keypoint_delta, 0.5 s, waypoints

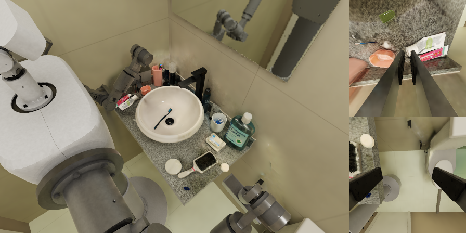R 264 828 186, 18 97 16, 59 2 -81, 94. L -239 857 844, -15 98 10, -87 -8 -49, 10. Camera 955, 0 80 60, 100 0 0

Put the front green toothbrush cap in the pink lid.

R500500500500500500500500500 L408528462536510486563495512
